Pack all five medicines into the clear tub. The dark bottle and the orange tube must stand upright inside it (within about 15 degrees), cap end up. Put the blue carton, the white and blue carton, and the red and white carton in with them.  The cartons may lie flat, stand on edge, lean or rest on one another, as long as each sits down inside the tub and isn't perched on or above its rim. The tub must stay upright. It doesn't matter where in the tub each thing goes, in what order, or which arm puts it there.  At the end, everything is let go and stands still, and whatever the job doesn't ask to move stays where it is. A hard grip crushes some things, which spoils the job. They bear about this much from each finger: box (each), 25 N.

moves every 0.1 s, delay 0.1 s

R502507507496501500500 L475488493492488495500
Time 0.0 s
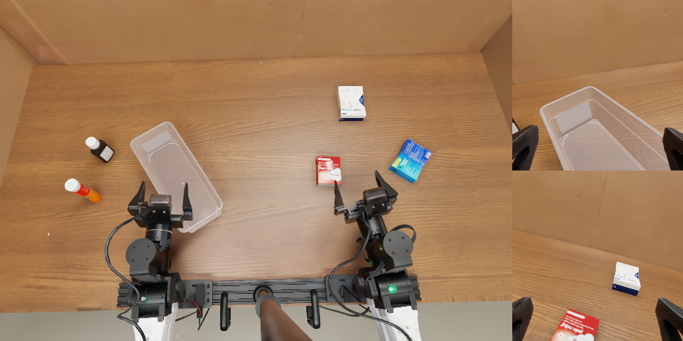C570 R556679308478505597596482523096 L441679304498510600599513501095

R504514513491502500500 L451477487484476489500
R505518517489502500500 L441466484482471486500
R506511517492502501500 L446466484484472485500
R505503518495502502500 L453477485483476484500
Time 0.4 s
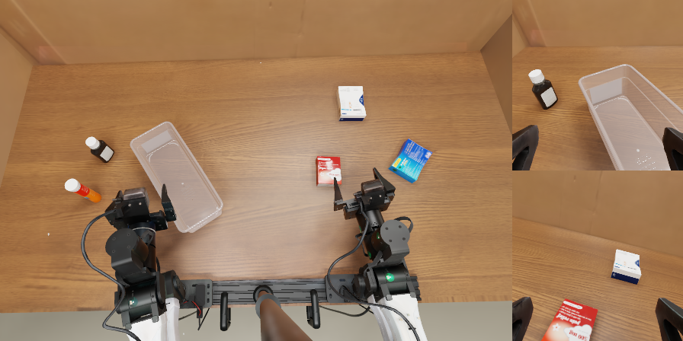C570 R558685313481515597596483521096 L424676298472537588596505528095

R504500519495501502500 L458479487484479485500
R504499522495502503500 L460478490486480486500
R504498524495502503500 L461478491487481487500
R505499527494502504500 L462480490487481489500
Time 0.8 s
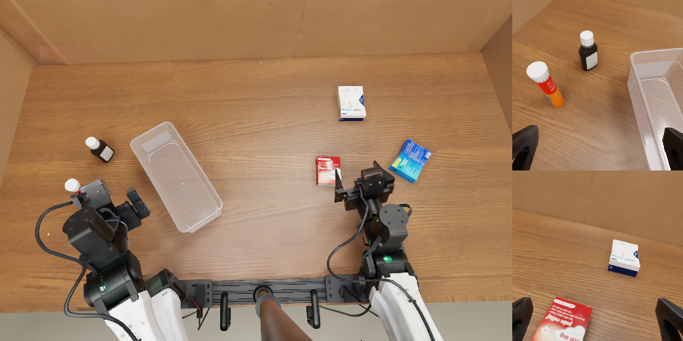C570 R560688319484523596597485520096 L410673293461563567586499551095

R507499529494503504500 L462482488487481490500
R508499534494503504500 L471486489490484493500
R508501537493504504500 L478489490492487496500
R509501543492504504500 L487491493497492499500
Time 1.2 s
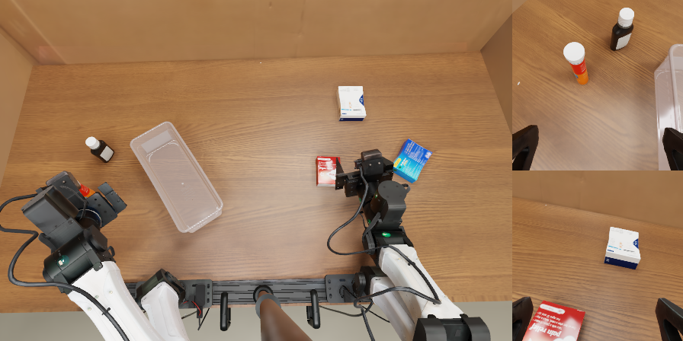C570 R563692329487535593598489518096 L402672290461578549577499564095

R511503547491505504500 L491489496500494501500
R513507551489506504500 L494490498502496502500
R514511552487507504500 L495491499502497502500
R516512555487508504500 L495491499502497502500
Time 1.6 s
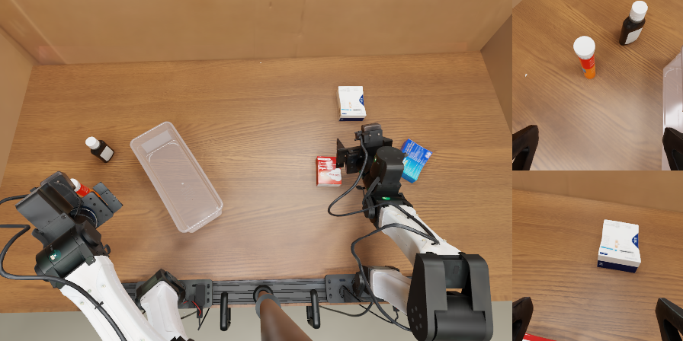C570 R565697345490549587599494515096 L401671289460579546575500566095

R518512558487509504500 L495491499502498501500
R519514556486509504500 L496492499502498501500
R520516552485510503500 L498495500
R516514536488509503500
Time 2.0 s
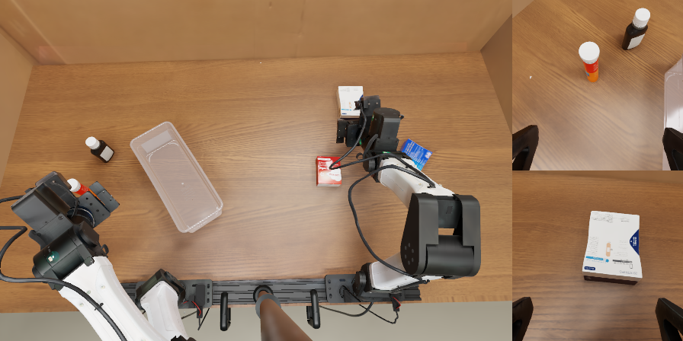C570 R570704364494567574600500508096 L399669288458578547574499567095

R513511522491507502500
R509505510495505501500
R507501507498504501500
R506499505500504500500
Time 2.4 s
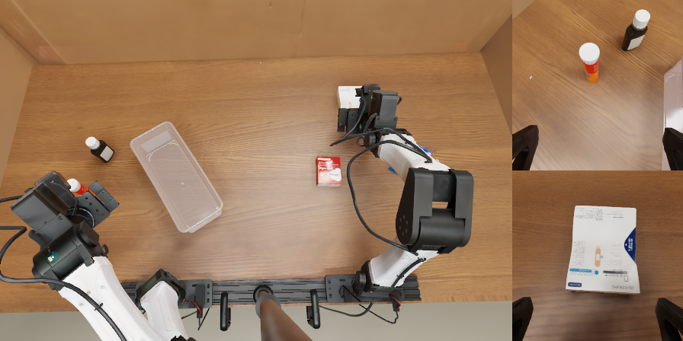C570 R571706367495572570600501506096 L399669289458578547574499567095

R506500504500503500500
R505501503500503500500
R505501503
R504500502
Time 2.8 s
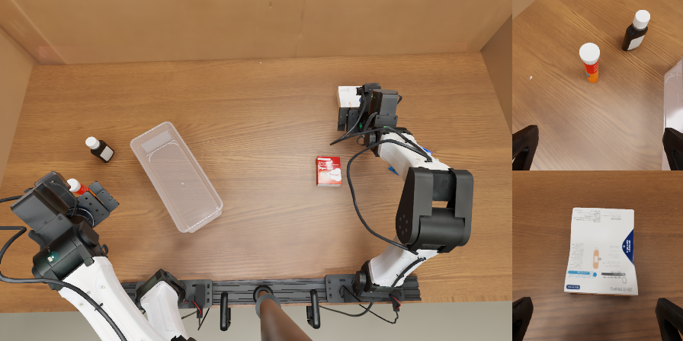C570 R572707368497572570600501504096 L399669288458578547574499567095

R503499502
R502499501
hold
hold
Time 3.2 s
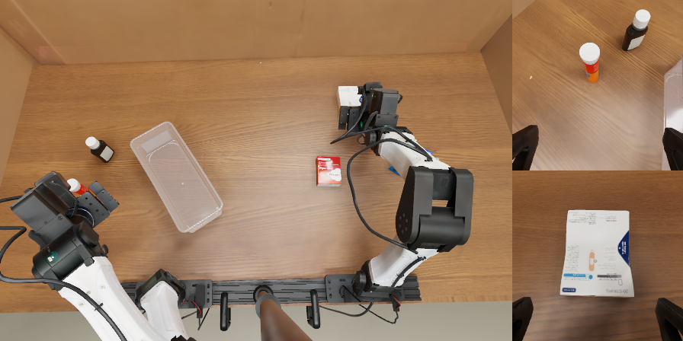C570 R572706368498571570600501503096 L399669288458578547574499567095

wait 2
R499515508
R499529516499500500500
R499532520
R499524518
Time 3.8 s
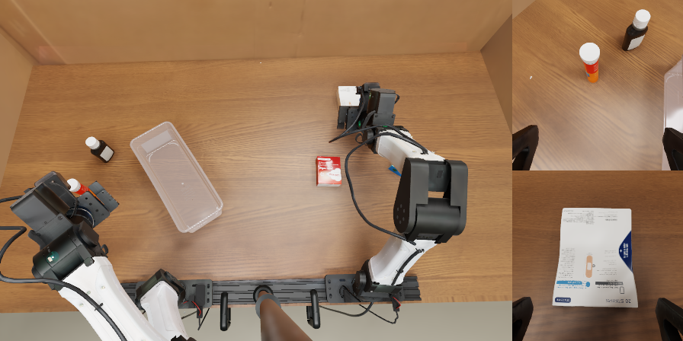C570 R573715372498573568600501502096 L399669288458578547574499567095

R499507516
R498498514504500500500
R498496508503500500495
R497498504502500500495
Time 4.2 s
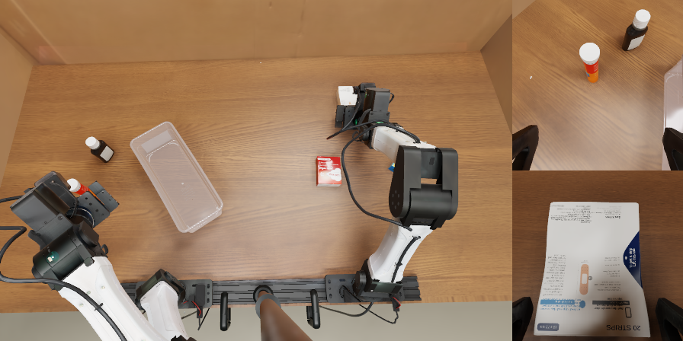C570 R573717376498573569600501502093 L399669288458578547574499567095

R497499503501499500495
R497499502501499500495
R497499502501499500495
R497499502501499500495
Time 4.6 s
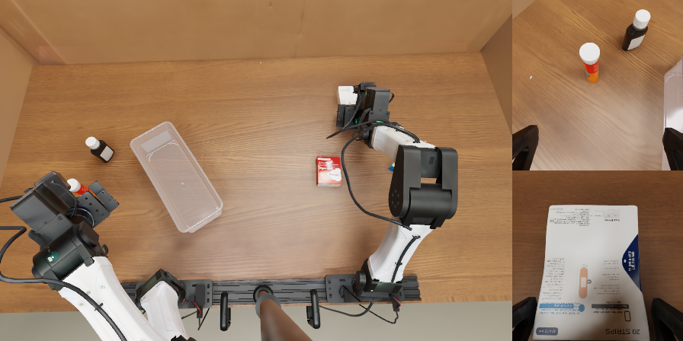C570 R573717376498572569600501501086 L399669288458578547574499567095

R497499502
R498499501
hold
hold
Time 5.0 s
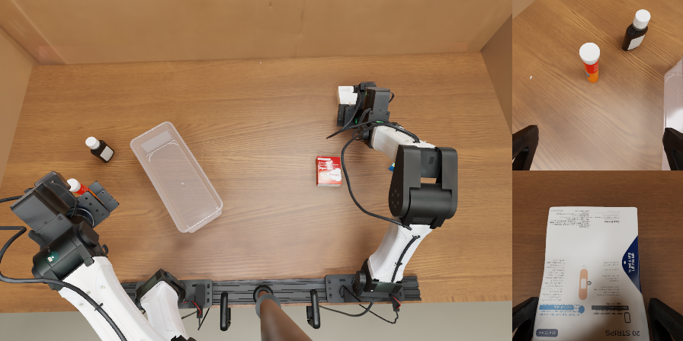C570 R573717376498572569600501501084 L399669288458578547574499567095

R498500500500500500495
R497500500500500500495
R497501500500500500495
R497500500500500500495
R497501500500500500495
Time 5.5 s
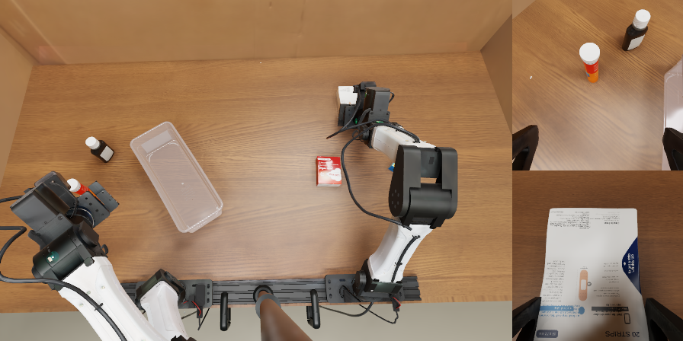C570 R573717376498572569600501501076 L399669288458578547574499567095

R497501500500500500495
R497501500500500500495
R498501499500500500495
hold
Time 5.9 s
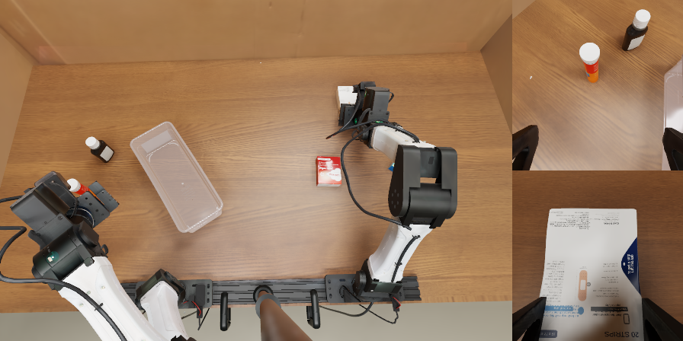C570 R573717377498572570600501502071 L399669288458578547574499567095

hold
R490482494500498500495
R480462490500497500508
R460455478499494500500
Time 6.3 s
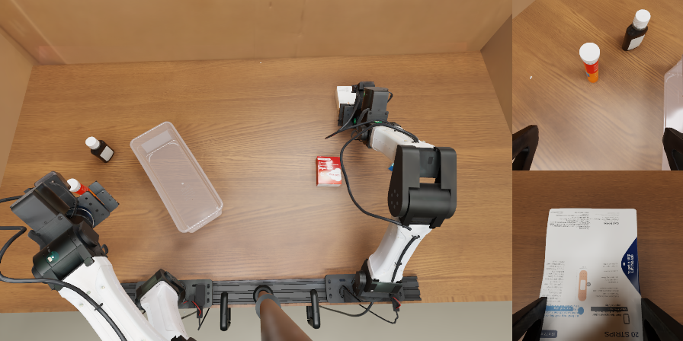C570 R570716374498574567600501503071 L399669288458578547574499567095

R446450472501491500500
R440455465501491499500
R441467457497492499500
R443474455496493499500
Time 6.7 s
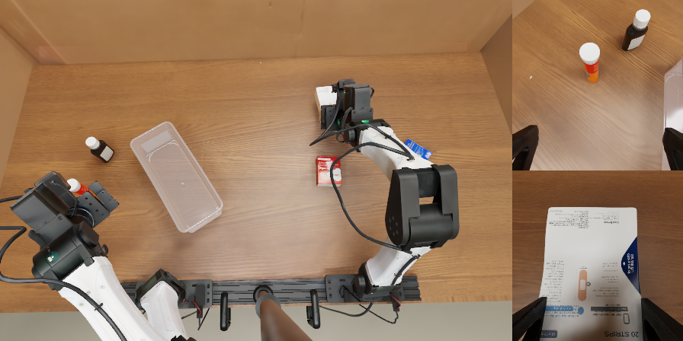C570 R549703365490576565599500515071 L399669288458578547574499567095

R445474456496494499500
R446472456497494499500
R446471457497495499500
R445468459498495500500
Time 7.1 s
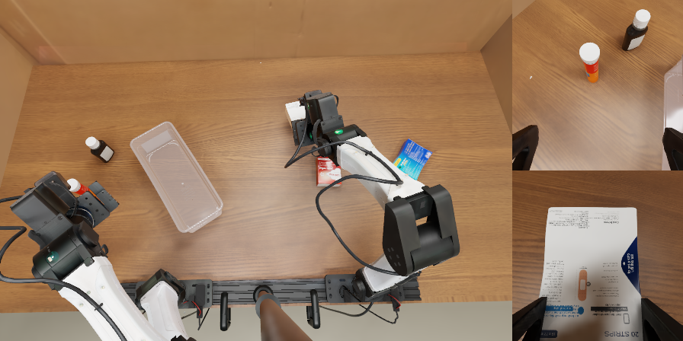C570 R525699346485583554596499528071 L399669288458578547574499567095

R444463463499495501500
R444459466500496502500
R443459466500496502500
R443460465500496502500
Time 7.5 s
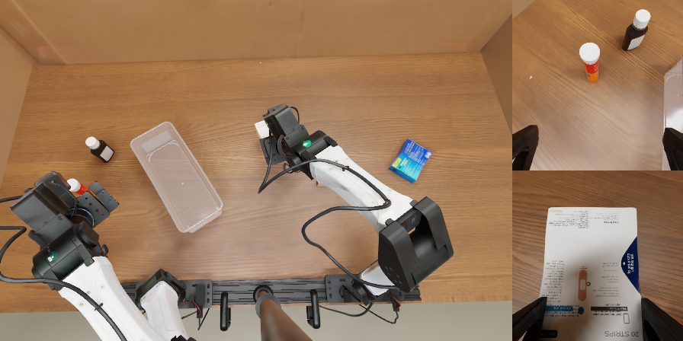C570 R504690332480586548592500539071 L399669288458578547574499567095

R443464465499496502500
R443472465497497501500
R443478465496497500500
R442479465496497501500
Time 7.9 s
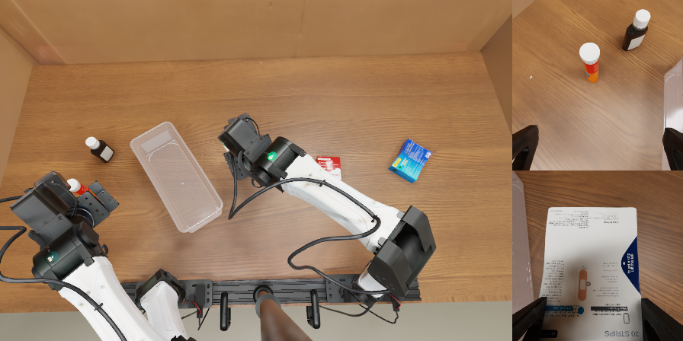C570 R483681318477588542588501547071 L399669288458578547574499567095

R442476465496496501500
R445477466496496501500
R448479468496497501500
R458492470495497499500
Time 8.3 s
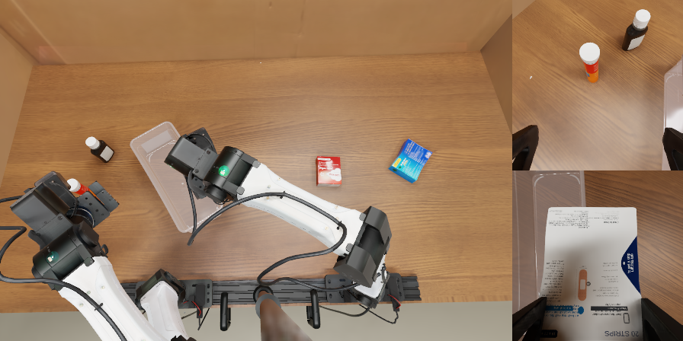C570 R463675305475590535584503554071 L399669288458578547574499567095

R465504471495497498500
R478512479495498498500
R486513486495499499500
R496507493496500500500
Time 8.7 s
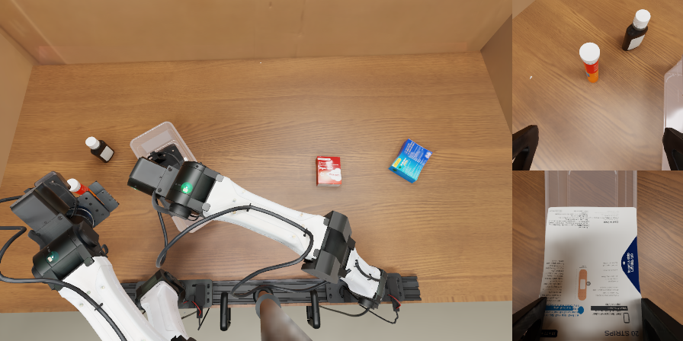C570 R455679299476592531583503556071 L399669288458578547574499567095

R500501497
R501498497
R501498497
R501498498
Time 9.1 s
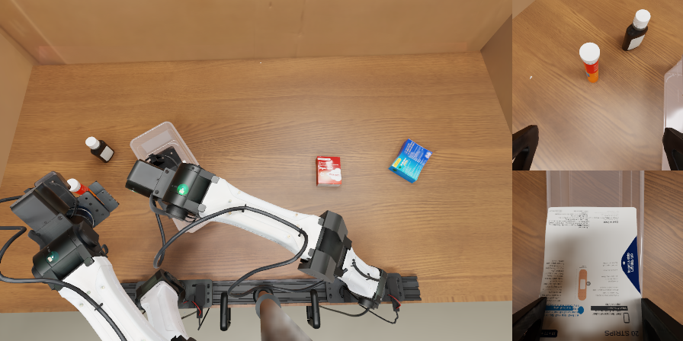C570 R454679299476592530583503556071 L399669288458578547574499567095

R501498498
R501498498
R501498499
R501498500
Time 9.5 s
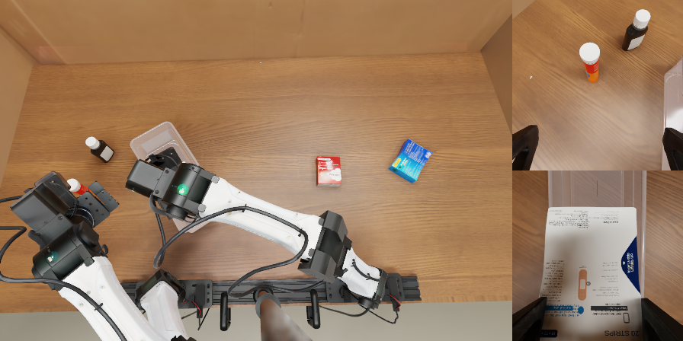C570 R454679298476593529583504556071 L399669288458578547574499567095

R501498500
hold
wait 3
R504517499500499498500
R508535497499498496500
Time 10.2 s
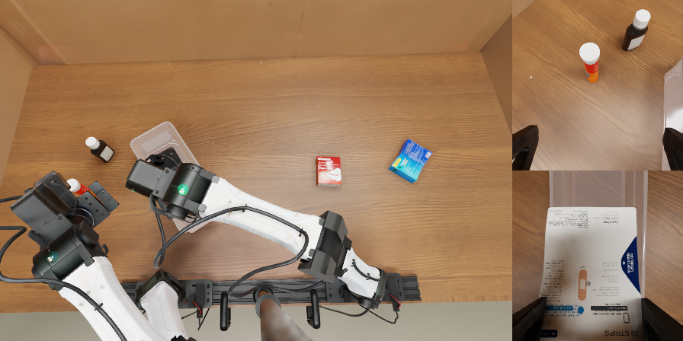C570 R454682298476593528583504556071 L399669288458578547574499567095

R509548496499498496500
R508545497500498497500
R505536498
R503532499501498502500
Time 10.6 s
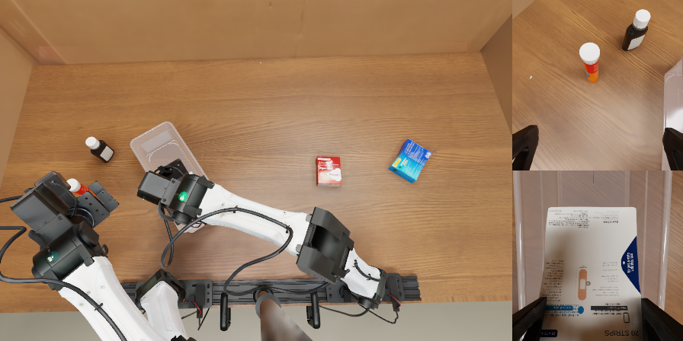C570 R455701297479594527583502556071 L399669288458578547574499567095

R501525500502498503500
R501520500502499502500
R500509500502499502500
R501504500502499502500
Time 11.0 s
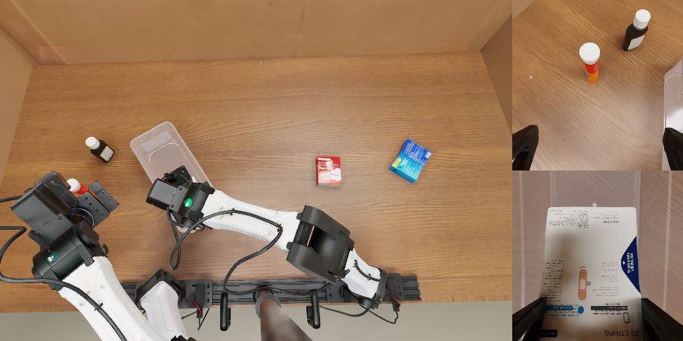C570 R454708298477593528583504556071 L399669288458578547574499567095

R502501500
R503499500
R502497500
R502497500
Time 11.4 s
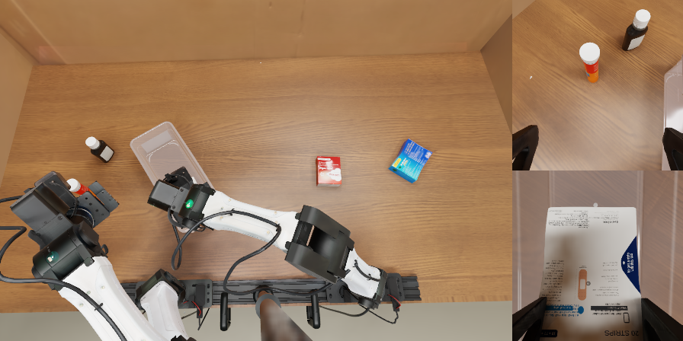C570 R454709298477593528583504556071 L399669288458578547574499567095

R502497500
R502497500
R502497500
R501497500
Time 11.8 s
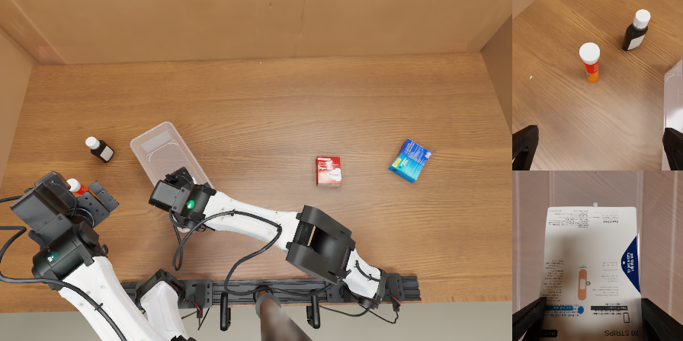C570 R455709298476593528582504557071 L399669288458578547574499567095

R500497500
R499497501
R499497501
R499498501
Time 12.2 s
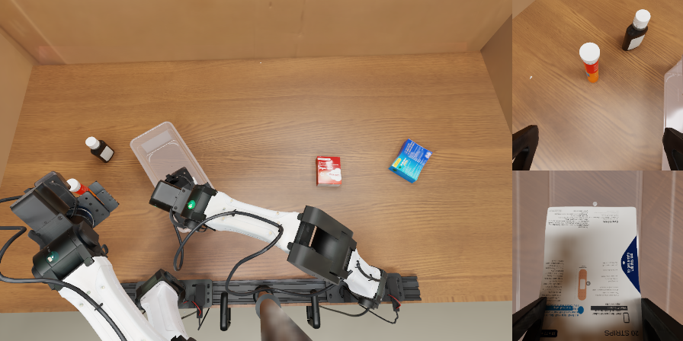C570 R455708298476593528582504557071 L399669288458578547574499567095

hold
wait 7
R499498500500500501514
R499498500500500501508
R498474503500500502500
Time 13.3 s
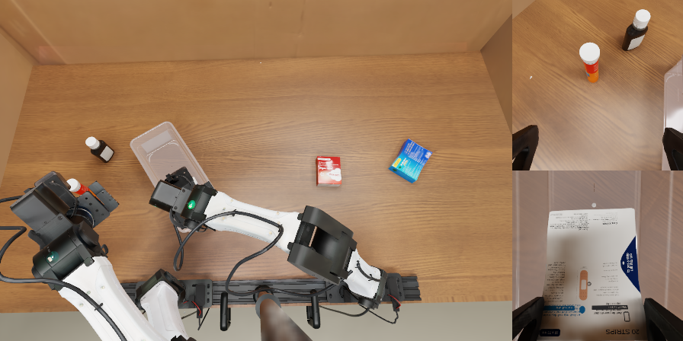C570 R455708298476593529582504557081 L399669288458578547574499567095

R497451506501500503500
R503441505501500503500
R510442504501501503500
R534462500500505499500
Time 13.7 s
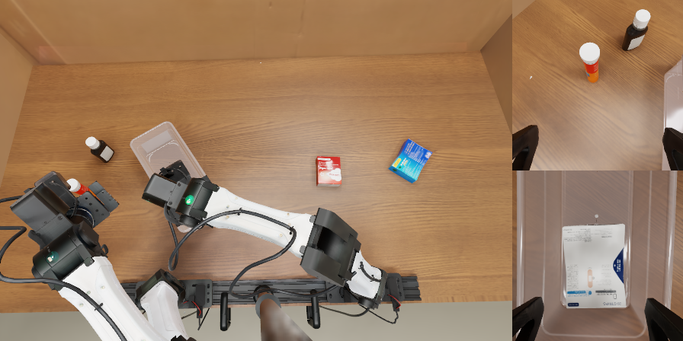C570 R456691297475592529582504557079 L399669288458578547574499567095

R551479500500509497500
R570492501501515496500 L528506509498507500500
R579499503503520496500 L556512517497514499500
R582500505504523497516 L567517517497513499500
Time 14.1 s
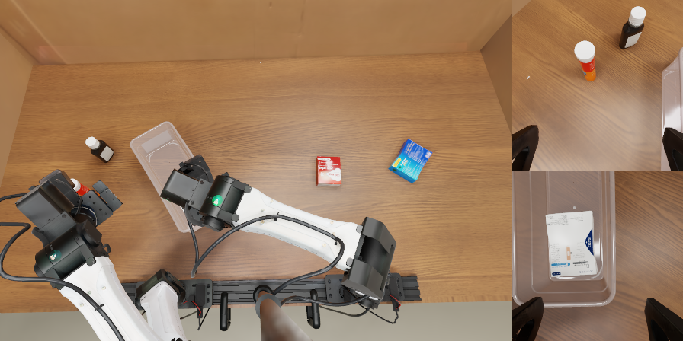C570 R478682296479591535588502548083 L411670293465578551583500556095

R582499506505525499516 L559521509496506499500
R582499507505526499508 L550524505494500499500
R583499506505526499500 L547523504494498500500
R584500505505526498500 L550523506495498501500
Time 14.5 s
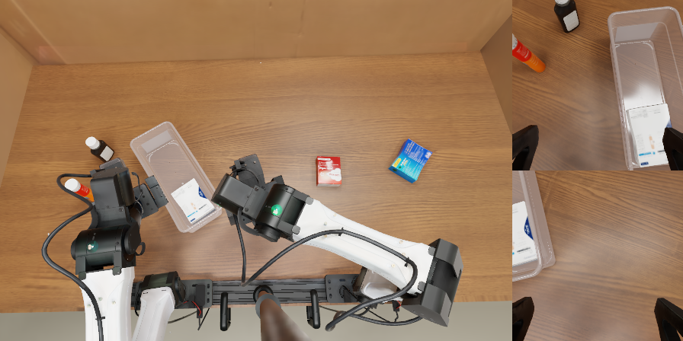C570 R501678296485588544596502529094 L430674297473581552590501545095

R587501503504526497500 L553525508495498501500
R587501502504527497500 L557524510496498501500
R587502502503527496500 L559522512498498501500
R587502500503526496500 L564518515500499500500
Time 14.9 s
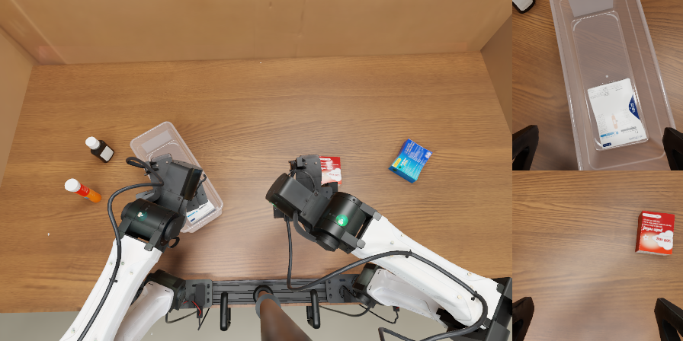C570 R529674297496585553600503502094 L452684300476586545593508536095

R587502499503526495500 L567513519502500498500
R585502496502524494500 L571512522502501497500
R582503495500522493500 L573514521501503497500
R574506494498518493500 L575515520501505497500
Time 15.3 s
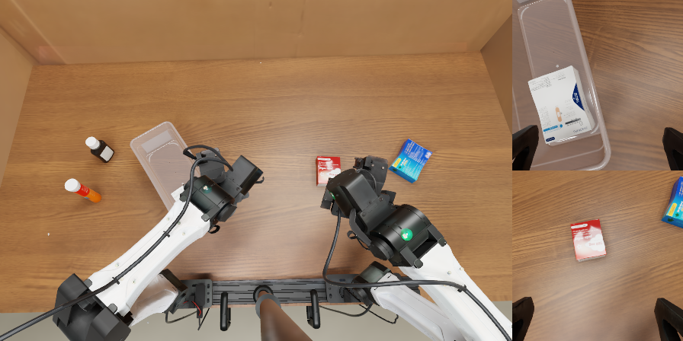C570 R558670297513580559595506471094 L476689307479587544595507530095

R567508492495514493500 L576516519500506497500
R556509493494509495500 L577517518499507496500
R550509495494506497500 L579518518498508496500
R547511496493505499500 L579519516497510496500
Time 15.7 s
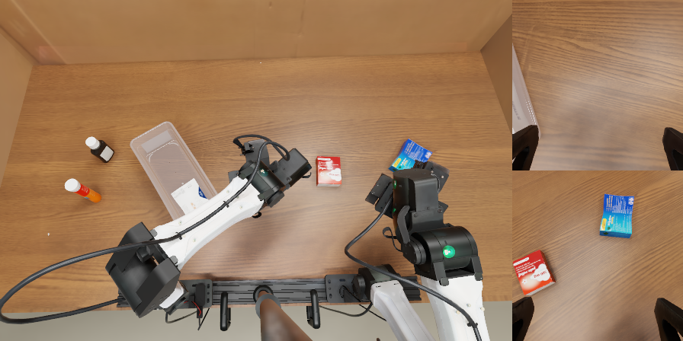C570 R585667294534575556584502447094 L505696316486589544598505521095

R546512496493504501500 L580520515497511496500
R546511499494503502500 L578520513496511497500
R546511502495501503500 L577520511496512497500
R533510507497497504500 L570519508496512498500
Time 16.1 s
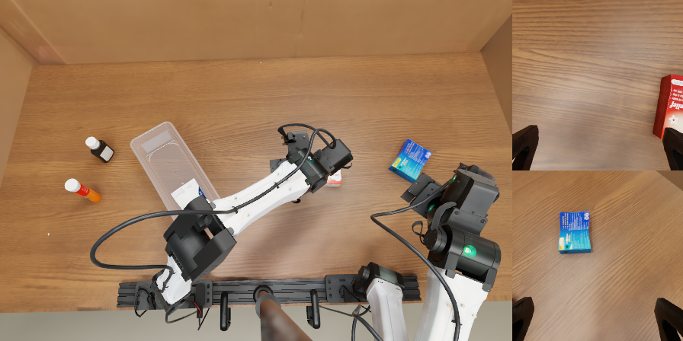C570 R602666292544575550576499435094 L528700323495590544599500513095

R520507511499494504500 L565519506496512499500
R506504511500493504500 L555518503496511500500
R500504509499494504500 L547517501496511500500
R499503507499496504500 L531515496496509502500
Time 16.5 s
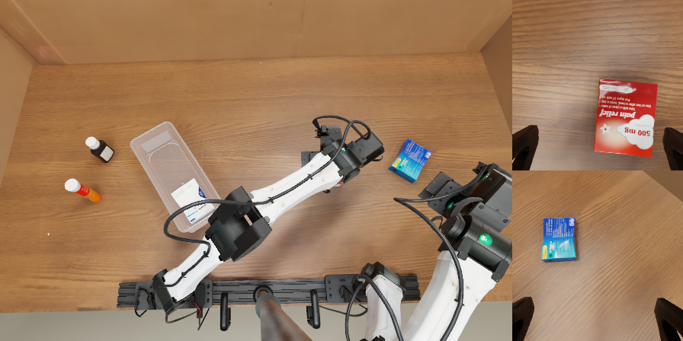C570 R607668293542576550578498438094 L546705327500591541600498504095

R500503506500497504500 L519512492496507503500
R500503506500498504500 L511509491497505503500
R500504506500499504500 L508508492498504502500
R500502505500499503500 L506508492499504501500
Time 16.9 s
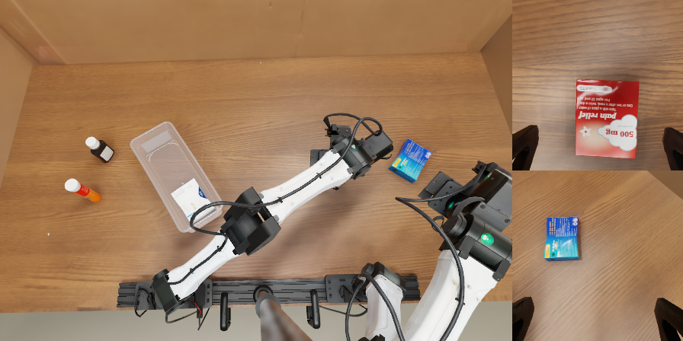C570 R607668294540576551579500439094 L549706328500592538600500500095

R500502503 L505509491499503502500
L504510491498503502500
L502509492498502502500
L500508495498502502500
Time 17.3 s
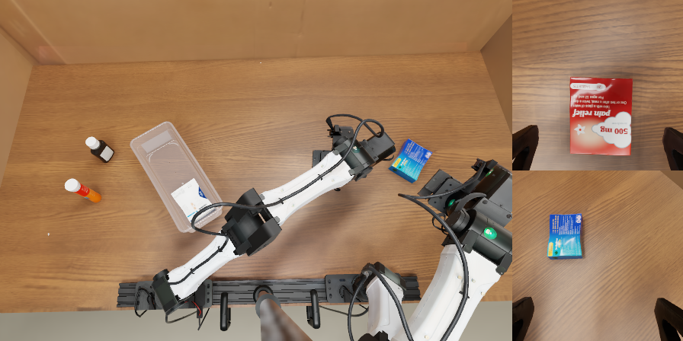C570 R607669295538577551580501440094 L551706326501592538600499498095

L499507497
L498506498
L498505499
L498503499
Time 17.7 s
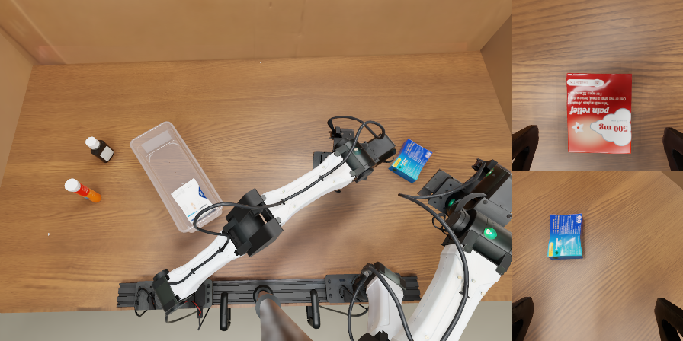C570 R607669295538577551580501440094 L551708326501593537600500497095

hold
hold
hold
L501498501
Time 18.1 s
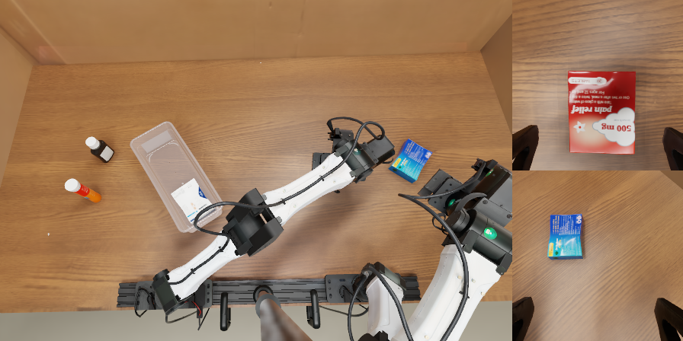C570 R607669295538577551580501440094 L551708325500593537600501497095

L501498500
L501498501
L501498501
L501498501
L501498501
L501498501
L502498501
L501498501
L501498501
L501498501
L500515505500499500500
L498532510500499501500
L497539512
L493540509498500504500
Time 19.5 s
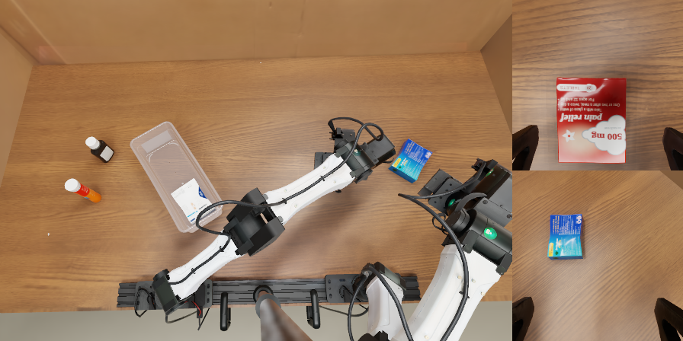C570 R607669295538577551580501440094 L553713327502593538600499497095

L493528509499500503500
L493515509
L492508508500499501495
L493507507500499501495
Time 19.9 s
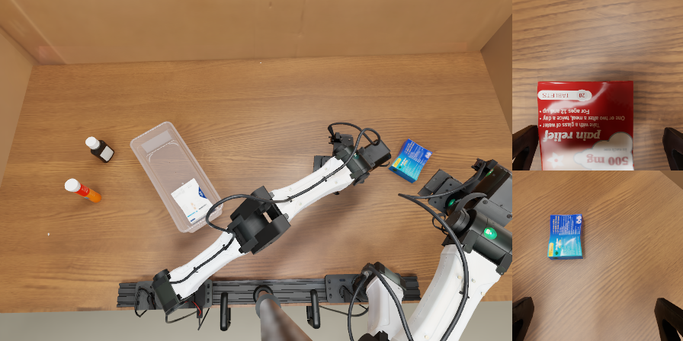C570 R607669295538577551580501440094 L554719328501593537600500495093

L492507506499498501495
L491507506499498501495
L491507506499498501495
L491507506499498501495
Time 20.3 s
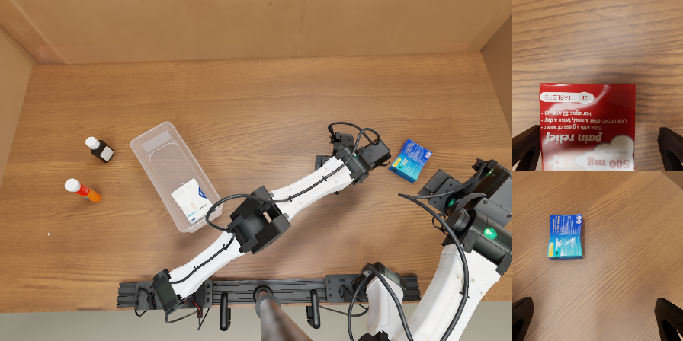C570 R607669295538577551580501440094 L553719328501593537600500496085

L493505504499499501495
L496503502500499501495
L499502500500500500495
L500501499500500500495
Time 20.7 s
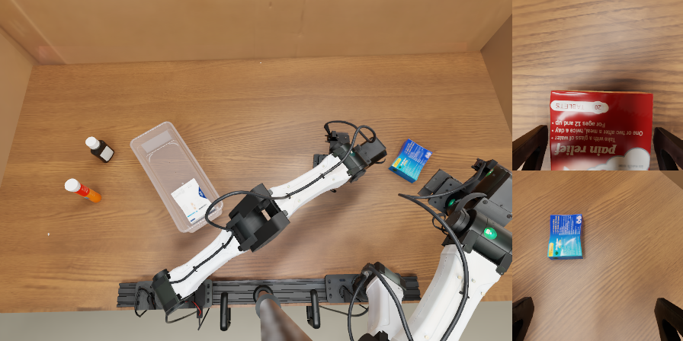C570 R607669295538577551580501440094 L551721329500593537600501497078

hold
L501497500
L501497500
L501497500
L501497500
L501497500
L501498500
L501498500
L501497500
L501497500
L501498500
L501498501
L501498501
L501498500
L501498501
L501498500
L501498500
L501498500501500500495
L501499500501500500495
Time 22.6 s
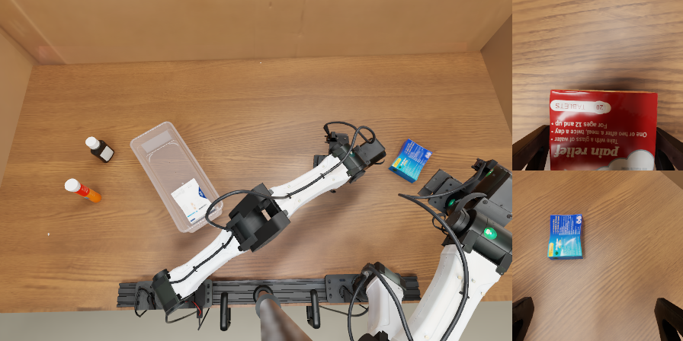C570 R607669295538577551580501440094 L551721329500593536600501497073

L501499501500500500495
L501499501500500500495
L501499500500500500495
L499503499500500501495
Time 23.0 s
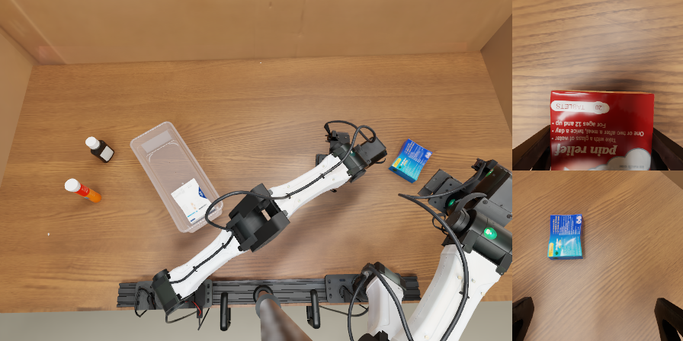C570 R607669295538577551580501440094 L552720330501593537600500497067

L499503499500500501495
L498503499500500501495
L498503500
L498503499
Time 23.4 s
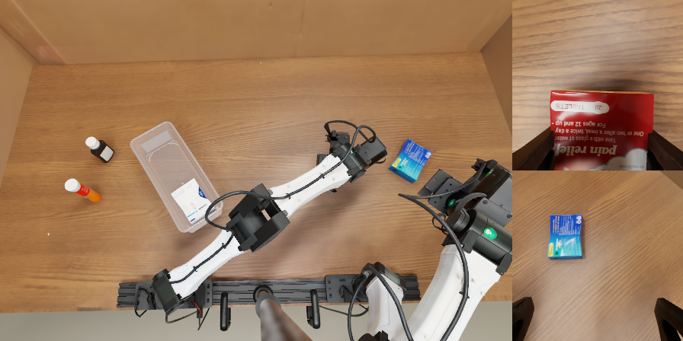C570 R607669295538577551580501440094 L552720330501593537600500497063

L487486498499501501495
L475468497499502501508
L460462497499505501500
L452457502499508498500
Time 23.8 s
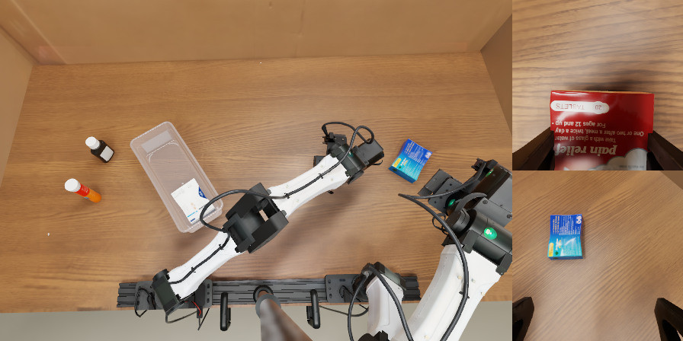C570 R607669295538577551580501440094 L545718327497594535600505495063

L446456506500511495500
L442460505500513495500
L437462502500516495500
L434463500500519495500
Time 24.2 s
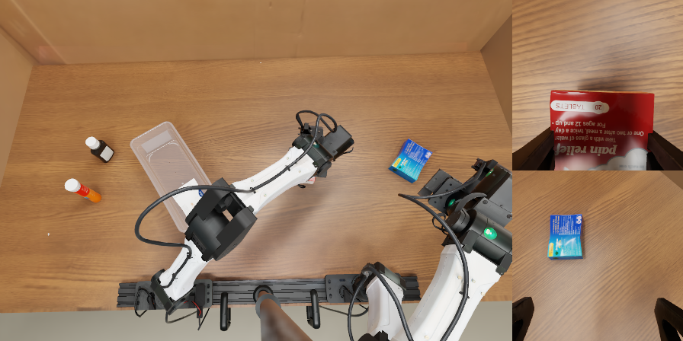C570 R607669295538577551580501440094 L522706329504594535599501485062

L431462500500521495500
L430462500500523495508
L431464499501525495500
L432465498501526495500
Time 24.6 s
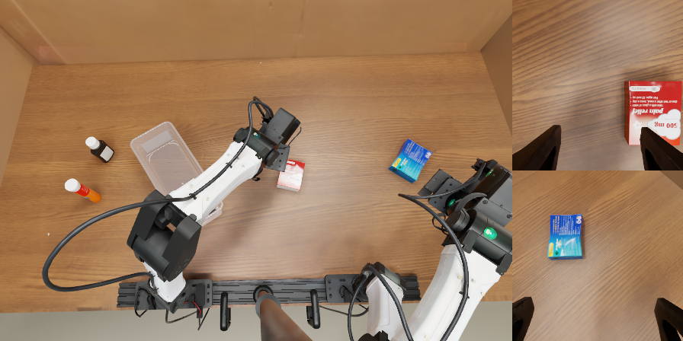C570 R607669295538577551580501440094 L498696331511594534596499473060

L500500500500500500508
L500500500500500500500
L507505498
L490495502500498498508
